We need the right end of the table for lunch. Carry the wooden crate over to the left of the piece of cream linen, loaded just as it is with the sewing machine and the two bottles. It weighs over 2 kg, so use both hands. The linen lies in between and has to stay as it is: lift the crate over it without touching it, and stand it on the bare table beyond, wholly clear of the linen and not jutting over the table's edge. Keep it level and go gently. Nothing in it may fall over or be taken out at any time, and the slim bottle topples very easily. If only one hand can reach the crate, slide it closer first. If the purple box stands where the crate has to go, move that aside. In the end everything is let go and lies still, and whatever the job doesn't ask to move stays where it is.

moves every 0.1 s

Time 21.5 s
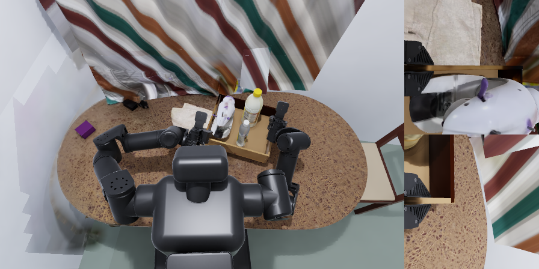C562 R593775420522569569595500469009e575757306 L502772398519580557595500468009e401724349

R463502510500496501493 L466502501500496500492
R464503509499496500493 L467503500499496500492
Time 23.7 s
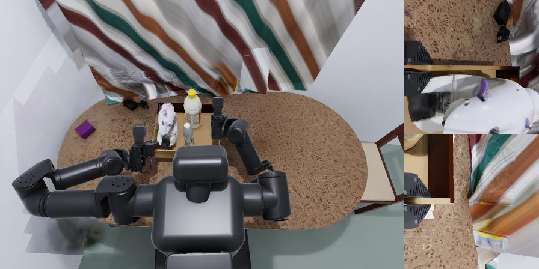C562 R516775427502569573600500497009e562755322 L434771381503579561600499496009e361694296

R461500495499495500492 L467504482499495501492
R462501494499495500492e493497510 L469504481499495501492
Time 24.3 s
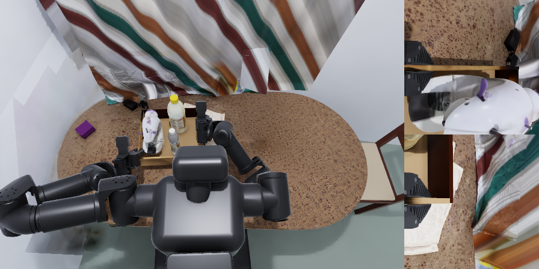C562 R496775422496569572600500505009e556754326 L418771370498579561600499504009e363676278

R462500489500495500492e490496508 L469504476499495501492
R462501488500495500492e493496509 L470505475499495500492
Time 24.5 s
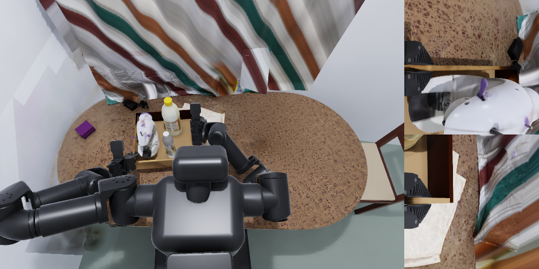C562 R489775420494569572600500508009e554754327 L413771365496579561600499507009e365671273

R462501486500494499492 L470505474499495500492
R463501486500495499492 L471505474498495501492
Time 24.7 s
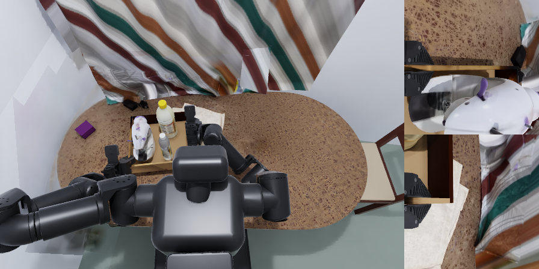C562 R482776417492569572599500511009e552753328 L408772360495579561600499510009e368666268

R464503485500495500492 L471507473498495501492
R463504483500495500492e491497505 L471508471499495500492
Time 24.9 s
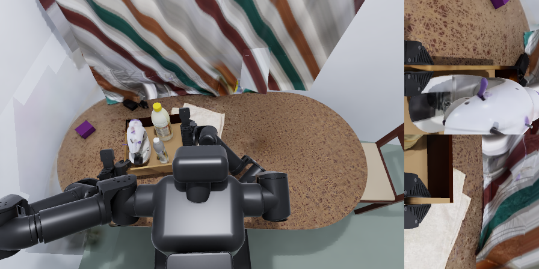C562 R476777414491569572599500513009e549753328 L403773355493580560599499512009e371662265

R464505482500495500492e493496506 L472509471499495500492
R464507482500494500492 L473511470499495500492
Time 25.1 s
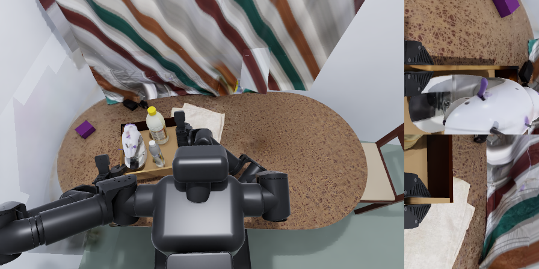C562 R470778411489569571599500515009e548753329 L399774350492580560599499514009e373659262

R476504489500496500492e495497504 L482508481499496500492e505491498
R475506487500496500492 L481510479499496501492e504493499
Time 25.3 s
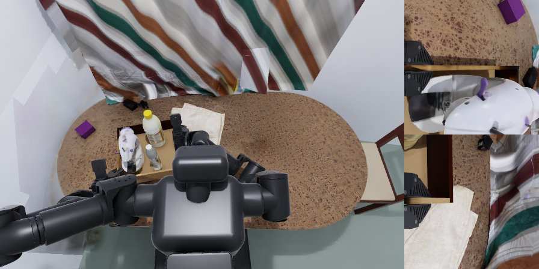C562 R467780408488569571599500517009e547752329 L396776346491580560599499517009e375657261

R475504487501496500492 L481508480500496501492
R481503489500497500493e498496506 L485507484499497500492e504496495
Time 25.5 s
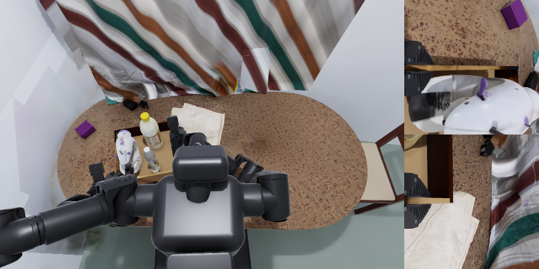C562 R463781406487569571598499519009e546752330 L394777343489580560598499518009e375657260

R481505489500497501493e499496507 L485509483499497500492
R477506488501496501493 L483510481
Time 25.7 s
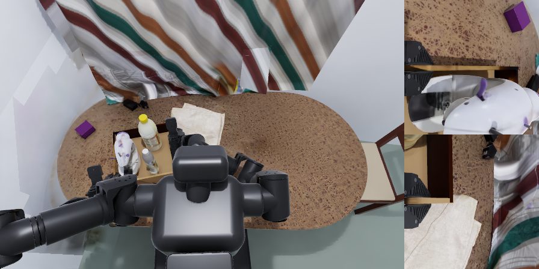C562 R461782404486569571598500520009e546751331 L392778341489579560598499519009e376657259

R480506489500496500492 L485510483
R484506490 L486509486
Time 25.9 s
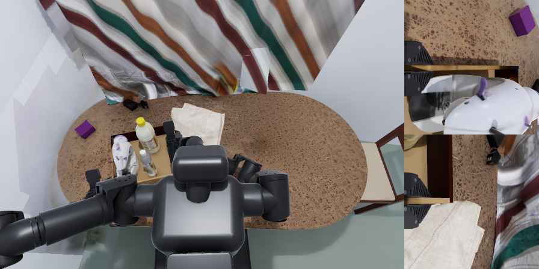C562 R458784402485569570598500521009e545751331 L390780338489580559598499520009e376657259

R489502494e499496507 L490505492e500501499
R489504492e500496507 L489507491499498501492
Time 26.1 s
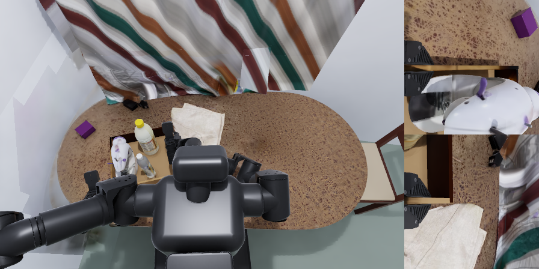C562 R457785401485570570598500521009e545751331 L389781337489580559598499520009e376658259

R491501495 L492505493
R490504494 L491507492
